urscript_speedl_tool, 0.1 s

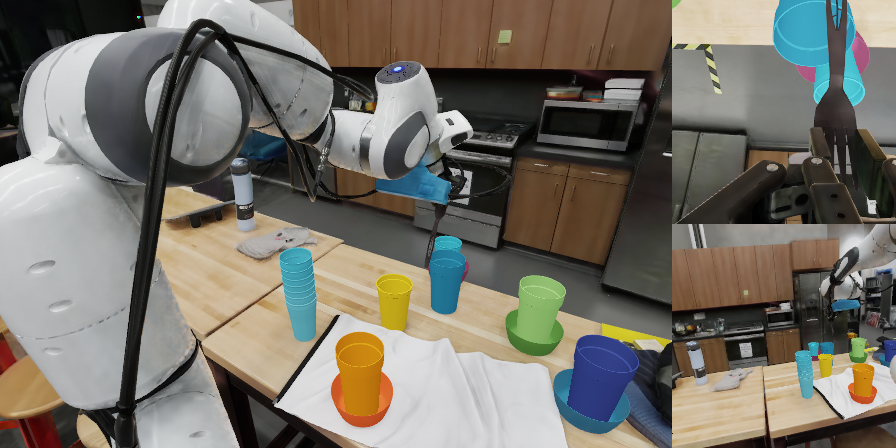R 209 331 777, 35 83 43, -79 1 62, 21. Camera 660, -2 43 90, 100 5 0

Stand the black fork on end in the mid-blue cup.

speedl(in_tool([-0.094, -0.002, 0.060, -0.01, -0.37, 0.00]), a=5)
rq_move(255)
